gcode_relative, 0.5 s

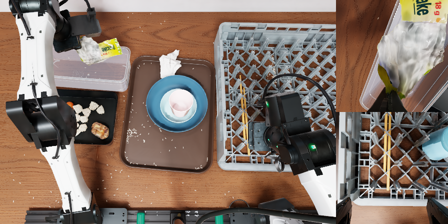R 219 -223 205, 40 -6 -91, 0 -100 7, 69. L 501 309 201, 30 -1 -96, -92 -29 -28, 0. Camera 16 29 913, 34 0 -94, 0 -100 0

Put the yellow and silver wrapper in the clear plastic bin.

T1 G91 G1 X-0.7 Y-1.0 Z-1.8 A-0.1 B0.3 C-0.3 S69.6
T2 G91 G1 X2.2 Y9.3 Z1.3 A0.9 B0.1 C-2.9 S0.0
